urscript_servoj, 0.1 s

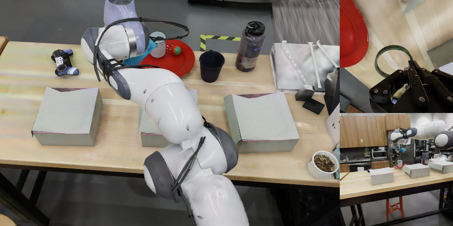R joints 6 45 0 -49 7 104 -33, 798 113 121, 16 13 -98, -61 79 0, 6. Camera 5 175 941, 55 -19 -81, -32 -95 0
servoj([0.1078, 0.7800, 0.0038, -0.8580, 0.1139, 1.8238, -0.5677])
rq_move(237)

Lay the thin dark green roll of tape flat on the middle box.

servoj([0.1047, 0.7926, 0.0000, -0.8066, 0.1077, 1.7721, -0.5672])
rq_move(254)
